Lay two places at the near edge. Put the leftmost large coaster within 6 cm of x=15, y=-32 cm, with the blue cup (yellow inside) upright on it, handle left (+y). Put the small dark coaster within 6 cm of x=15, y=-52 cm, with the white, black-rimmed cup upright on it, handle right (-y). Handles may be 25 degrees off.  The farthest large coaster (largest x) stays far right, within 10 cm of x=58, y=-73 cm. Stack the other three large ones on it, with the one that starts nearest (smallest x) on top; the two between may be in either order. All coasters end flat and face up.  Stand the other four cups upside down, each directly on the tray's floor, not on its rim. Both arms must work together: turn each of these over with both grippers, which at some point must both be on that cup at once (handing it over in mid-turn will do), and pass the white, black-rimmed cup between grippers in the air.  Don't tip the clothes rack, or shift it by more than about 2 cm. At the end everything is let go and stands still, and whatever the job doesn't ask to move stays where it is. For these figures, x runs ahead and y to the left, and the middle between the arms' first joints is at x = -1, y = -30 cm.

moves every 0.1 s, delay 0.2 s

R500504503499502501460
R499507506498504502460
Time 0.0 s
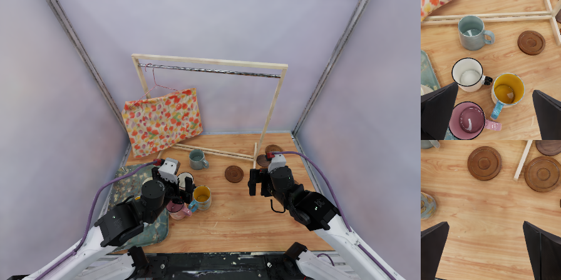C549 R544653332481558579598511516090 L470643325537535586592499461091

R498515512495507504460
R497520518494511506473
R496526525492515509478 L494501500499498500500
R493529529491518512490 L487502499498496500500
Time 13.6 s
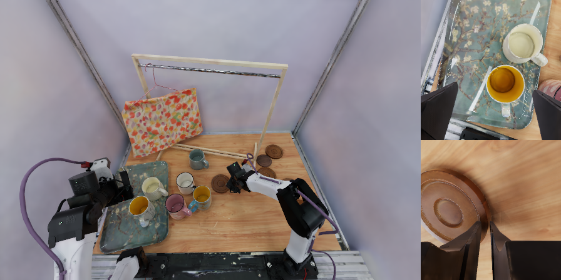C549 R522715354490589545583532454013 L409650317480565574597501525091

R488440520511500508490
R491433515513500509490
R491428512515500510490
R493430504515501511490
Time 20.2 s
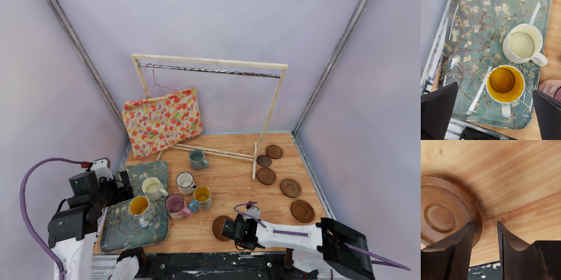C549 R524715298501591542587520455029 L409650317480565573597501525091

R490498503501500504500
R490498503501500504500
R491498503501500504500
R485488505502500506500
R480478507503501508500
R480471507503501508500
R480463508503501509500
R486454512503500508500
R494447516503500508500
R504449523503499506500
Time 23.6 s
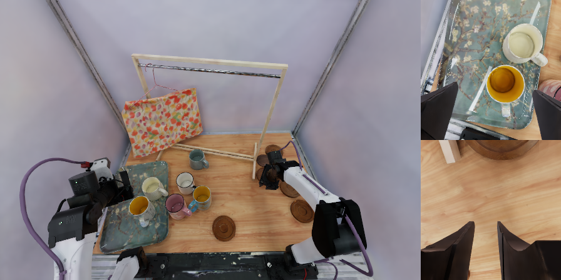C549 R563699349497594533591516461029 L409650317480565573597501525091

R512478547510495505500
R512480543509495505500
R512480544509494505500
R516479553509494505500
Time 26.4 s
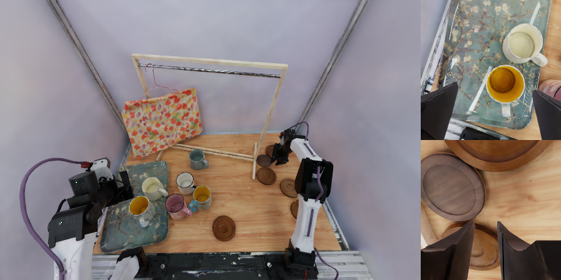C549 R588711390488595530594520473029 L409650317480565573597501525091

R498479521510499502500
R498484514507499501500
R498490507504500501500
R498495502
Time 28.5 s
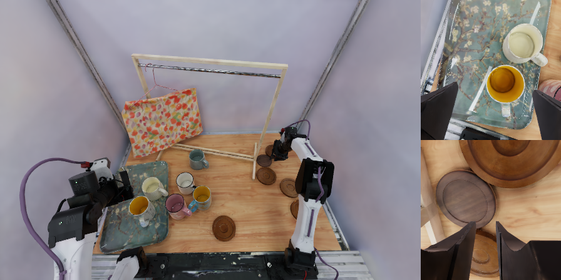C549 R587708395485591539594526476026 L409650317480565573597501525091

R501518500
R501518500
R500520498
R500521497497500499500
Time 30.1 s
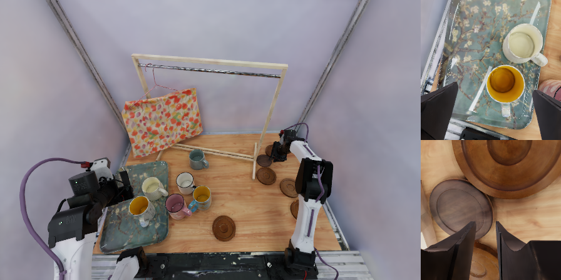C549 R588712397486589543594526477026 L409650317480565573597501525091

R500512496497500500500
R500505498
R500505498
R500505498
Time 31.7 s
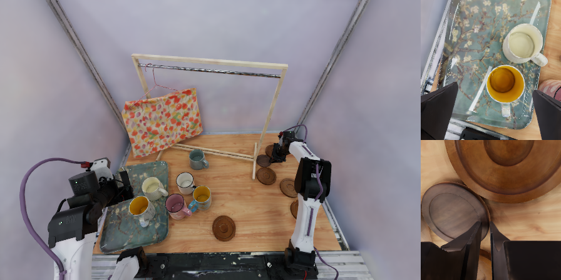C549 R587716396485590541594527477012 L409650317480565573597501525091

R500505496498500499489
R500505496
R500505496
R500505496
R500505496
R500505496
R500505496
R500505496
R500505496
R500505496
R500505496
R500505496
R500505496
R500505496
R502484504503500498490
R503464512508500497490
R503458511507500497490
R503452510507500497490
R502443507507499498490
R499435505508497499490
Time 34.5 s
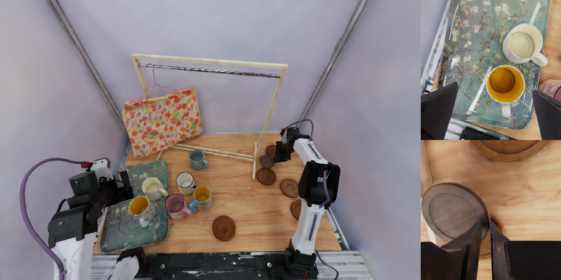C549 R587703387487592537597520484012 L409650317480565573597501525091

R487458461508486503490
R489461473509489503490
R487465473509490503490
R486470472509490504490
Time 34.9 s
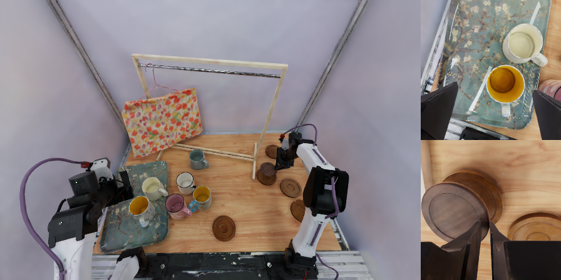C549 R585700373483593532598520493012 L409650317480565573597501525091

R483475464507489504490
R485473474509490504490
R485472477510490504490
R484476475510490504490
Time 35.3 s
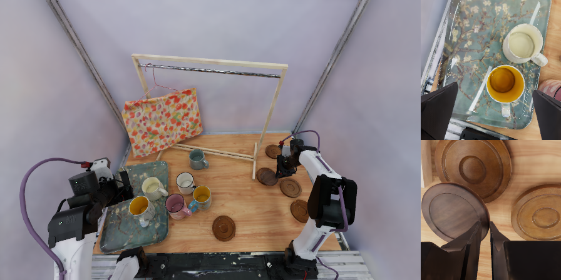C549 R583700362481594528598521499012 L409650317480565573597501525091

R481480468508490504490
R483479475509491504490
R483479479510491504490
R481481480509490504490
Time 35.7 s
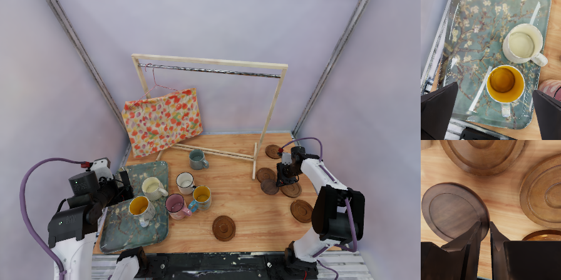C549 R580700349478594525598521506012 L409650317480565573597501525091

R478485475508489505490
R477486474508488505490
R475487471508487505490
R473488470509486505490
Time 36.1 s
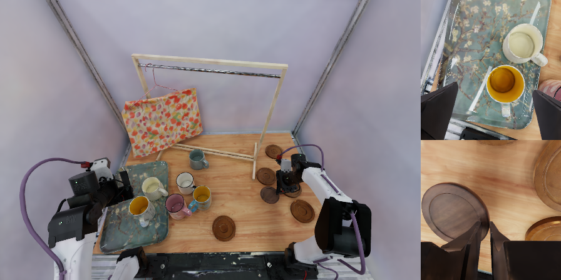C549 R577701339476594523597521512012 L409650317480565573597501525091

R470489468509485505490
R476488480508488505490
R476491481508488506490
R475496480507487506490
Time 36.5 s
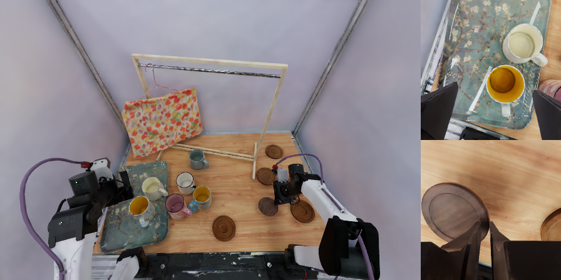C549 R572702326474594521595521523012 L409650317480565573597501525091

R475498478506488506490
R475499482507488506490
R477500489508489506490
R480499495507492506490
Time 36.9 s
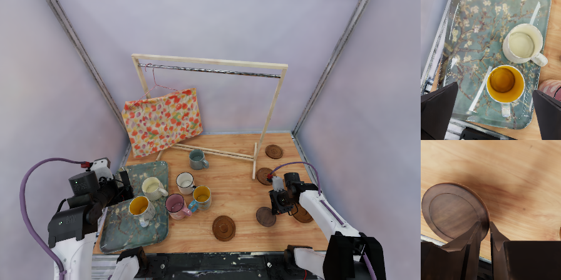C549 R567705317472594518592522532012 L409650317480565573597501525091

R483501501507494506490
R487501507508496506490
R488504509508497506490
R489504509508497506490
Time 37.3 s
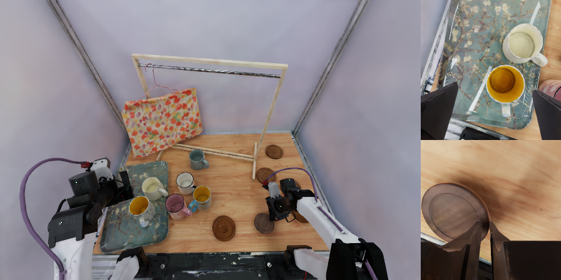C549 R564710312471594515590522538012 L409650317480565573597501525091

R489499511507497506490
R490498512507498506490
R490498512507498506490
R490497510506498506490
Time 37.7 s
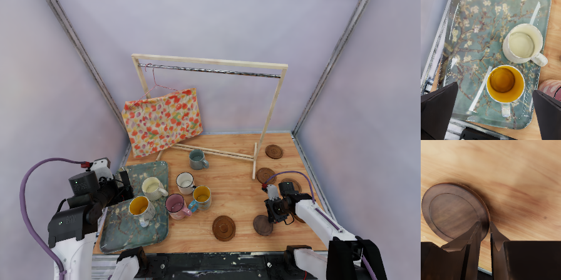C549 R564714312470594516590521539012 L409650317480565573597501525091

R490498509505498506490
R491498508505498506490
R491500508505498505490
R492501507505498505490
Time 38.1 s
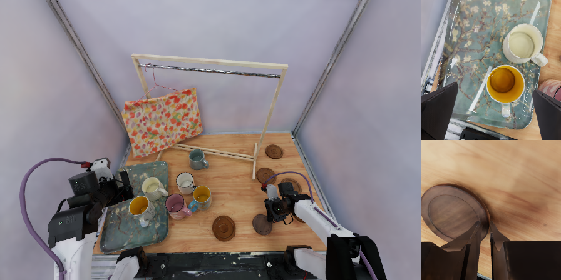C549 R563715312469594518589522539012 L409650317480565573597501525091

R492500507505498505490
R492500507505498505490
R492500507505498505490
R492500507505498505490
R492500507505498505490
R492500507505498505490
R492500507505498505490
R492500507505498505490
R492500507505498505490
R492500507505498505490
R492500507505498505490
R492500507505498505490
R492500507505498505490
R492500507505498505519
R492500507505498505519
R492500507505498505517
R492499504503498505500
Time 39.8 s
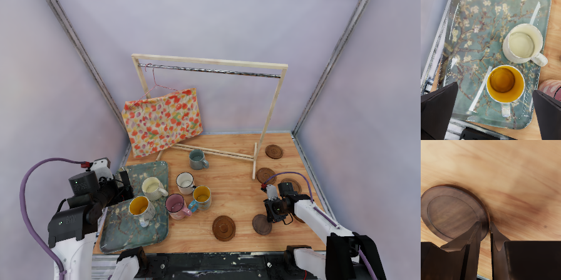C549 R563716313469593518589522539020 L409650317480565573597501525091

R492499504503498505500
R492499504503498505500
R492499504503498505500
R492499503503498505500
R492499504503498505500
R492490511506498505500
R492481518508498505500
R492473517508498505500
R492466516508498505500
R495456520508500505500
R498449523508502505500
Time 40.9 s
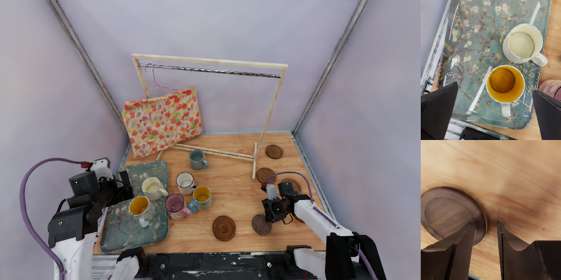C549 R563715314469593519589522539029 L409650317480565573597501525091

R504450530506506506500
R509455534505510506500
R513465538503513507500
R514473541502515508500
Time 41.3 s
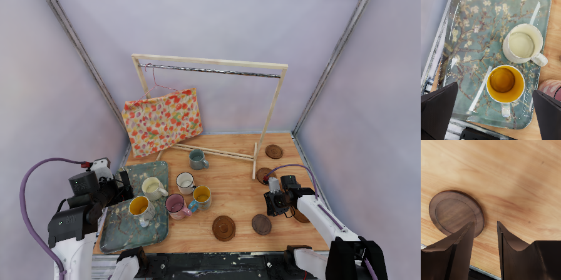C549 R565706320470592524591520537029 L409650317480565573597501525091

R512476540503515508500
R512476544504516508500
R512476548506516508500
R514476553507517508500
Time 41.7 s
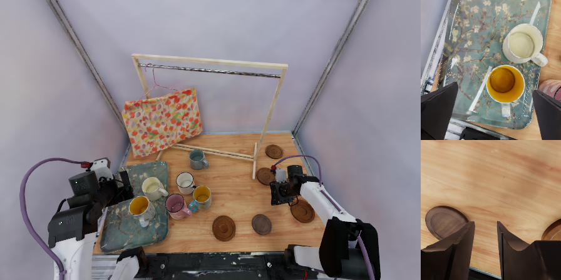C549 R571704330472593525595522523029 L409650317480565573597501525091

R516477555507518508500
R517476556508519507500
R517475557508519507500
R517477556508519507500
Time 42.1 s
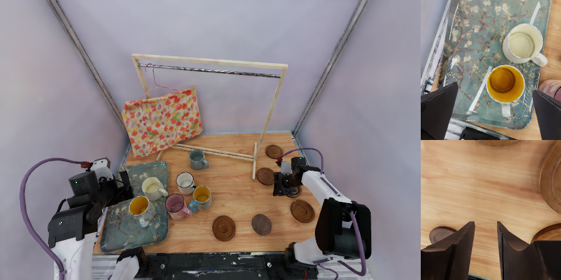C549 R577704341474593527597525507029 L409650317480565573597501525091

R516479552508518506500
R515480547508516505500
R511480538508513504500
R510482534508510503500
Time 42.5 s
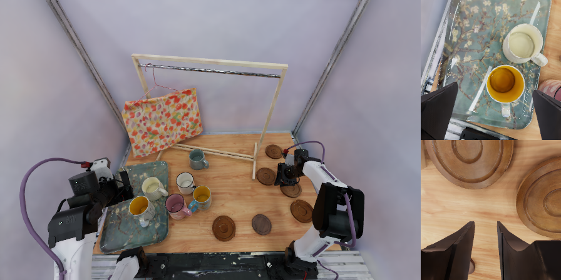C549 R583704354476592531595528490029 L409650317480565573597501525091

R508484530509508503500
R508486528509507502500
R507485526509506502500
R507483526509505501500
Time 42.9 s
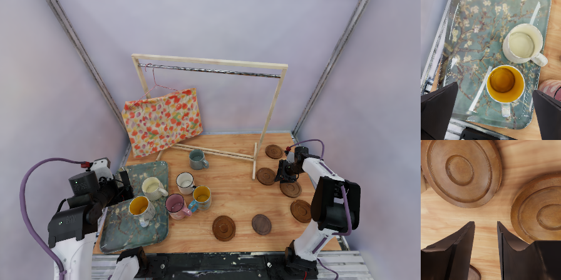C549 R585706359477592532594530482029 L409650317480565573597501525091

R507482526509505501500
R507482526509505501500
R507482526509505501500
R507481524509504501500
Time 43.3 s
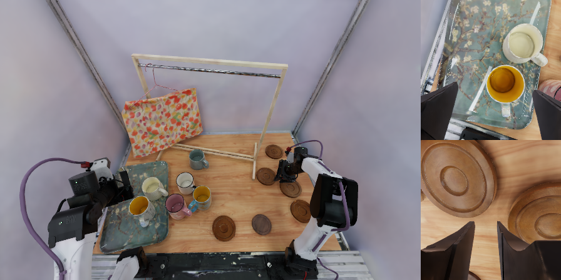C549 R586709361478592533593530478029 L409650317480565573597501525091

R506478523509503501500
R505476521509502501500
R504475521510502501500
R504476519509502501500
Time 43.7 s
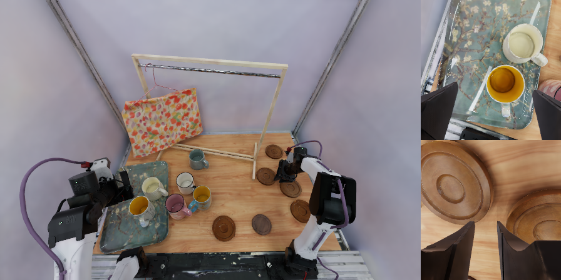C549 R586711362479592533593530476029 L409650317480565573597501525091

R504476519509502501500
R503478516508501501500
R500482512507501502500
R497488505504500502500
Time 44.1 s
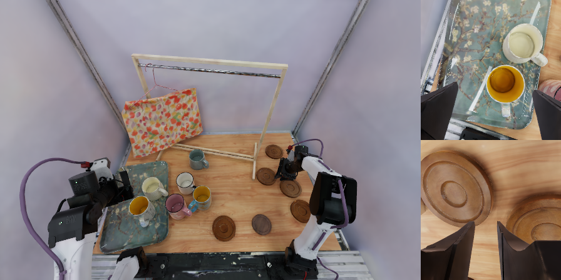C549 R588708365480591536592530476029 L409650317480565573597501525091

R496491502503499502500
R498492501
R499493501
R499496500
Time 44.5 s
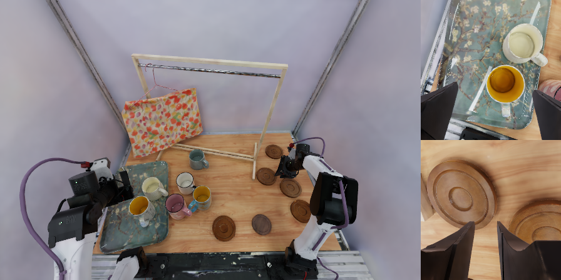C549 R588706367479589540592532476029 L409650317480565573597501525091

hold
hold
R501502499
R501502499
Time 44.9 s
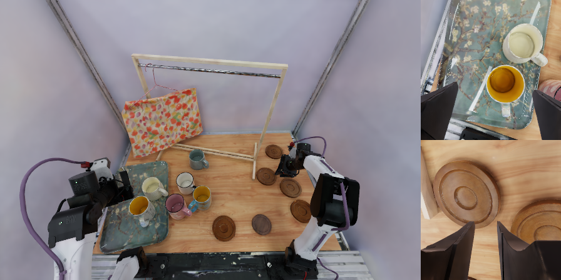C549 R587704368478588541591533477029 L409650317480565573597501525091

R501502499
R500502499
hold
R500502499
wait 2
R500511499499500499496
R500519500
R500520500
R501527497
R500531494496500500500
R499534493496500500500
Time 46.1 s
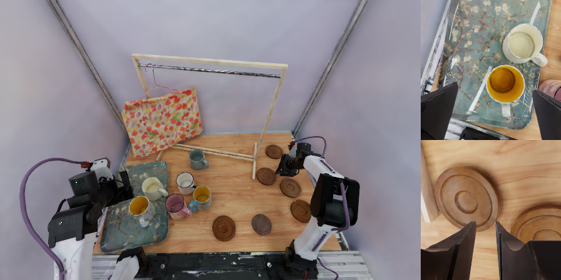C549 R588704369479588543592533478025 L409650317480565573597501525091

R499530493495500500500
R499528494496500500500
R500526494496500500500
R499525494496500500500
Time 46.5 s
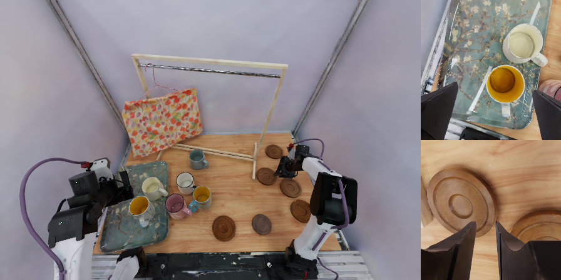C549 R588708369479588543592533478025 L409650317480565573597501525091

R499525492496500500500
R498525492496500500500
R499526491495500500500
R498526492495500501500
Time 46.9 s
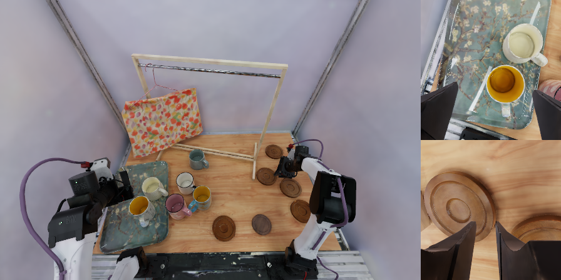C549 R588710370479587544592533478025 L409650317480565573597501525091

R499524492495500501500
R498522491495500500500
R498520491496500500500
R498519491496500500500
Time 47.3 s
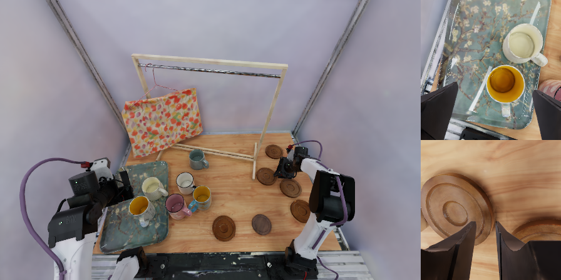C549 R588712370479587544592533478025 L409650317480565573597501525091

R499519490495500500500
R498518491495500500500
R498516491496500500500
R500512493497500500500
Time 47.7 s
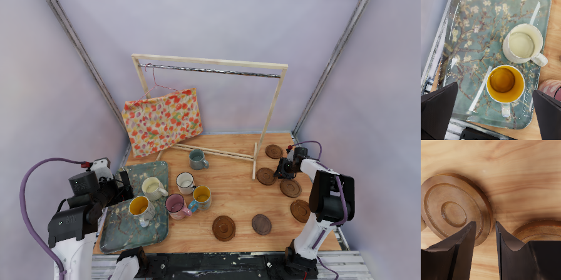C549 R588713370479587544592533478025 L408650317480565573597501525091

R501505497
R501505497
R500505497
R500505497
R500505497
R501505497
R501505497
R501505497
R500505497
R500505497
R500505497498500500475
R501505497499500500475
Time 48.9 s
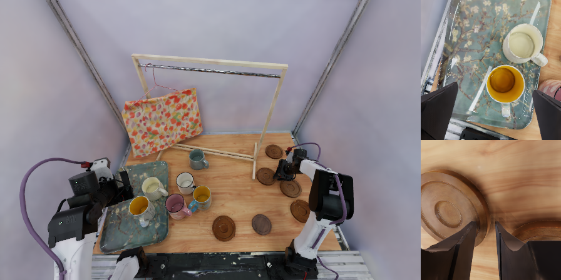C549 R588715368478588542591533477025 L408650317480565573597501525091

R501504497498500499485
R501505496498501499488
R501505496498500499488
R502505496498501499488
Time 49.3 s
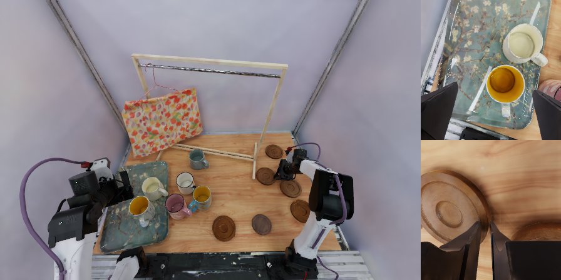C549 R587715369477588542591535478013 L408650317480565573597501525091

R501505496
R501505496
R501505496
R502505496
R501505496
R501505496
R501505496
R502505496
R502505496
R501505496
R501505496
R501505496
R502505496
R504490504502501498490
R506475512506501497490
R506469511505501497490
R505463510505501497490
R506452509505503497490
R504440509506505498490
R508431511507509499490
R511425514507513500490
R517429521507518502490
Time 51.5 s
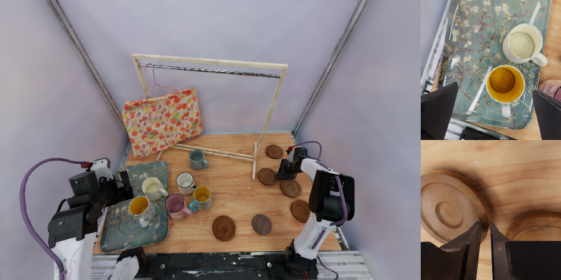C549 R589713367480590539592531475012 L408650317480565573597501525091

R521436524505521503490
R524449531504522503490
R525461537502521503490
R518476533501517504490
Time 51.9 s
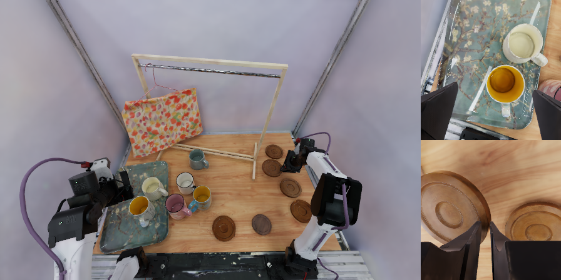C549 R594697373488589545588530464012 L408650317480565573597501525091

R515488533500516505490
R513490535500515504490
R515486543502514503490
R515489547504514502490
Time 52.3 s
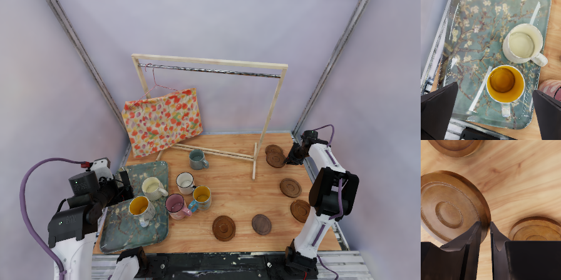C549 R601696383494590544582530451012 L408650317480565573597501525091

R512493543504514503490
R509494537503513503490
R506490529503511503490
R503489524504508502490
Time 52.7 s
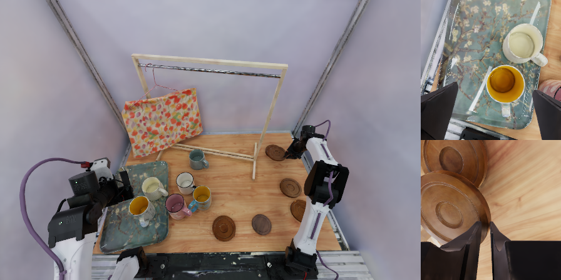C549 R606701395498590543576529442012 L408650317480565573597501525091

R500488519505507502490
R499488518506506501490
R498488519506505501490
R498486521507504501490
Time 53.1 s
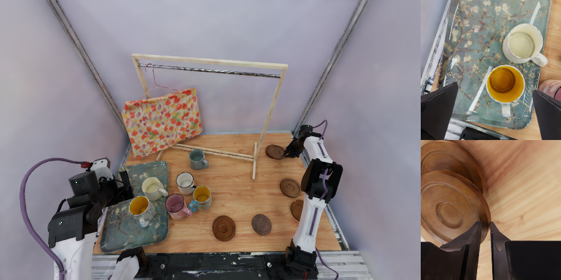C549 R608706399500591541571529436012 L408650317480565573597501525091

R498484522508504501490
R498483522509503500490
R498481523509503500490
R499481523509503500490
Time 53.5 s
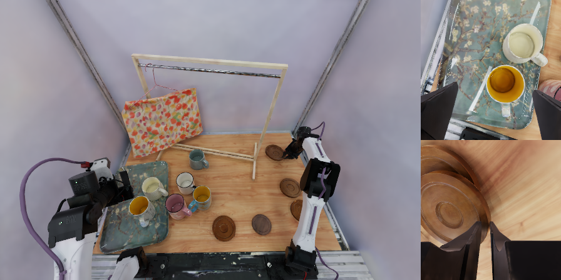C549 R608710400500592539570528434012 L408650317480565573597501525091

R498481522508503500490
R497479519508503500490
R497476518508502500490
R497476517508502500490
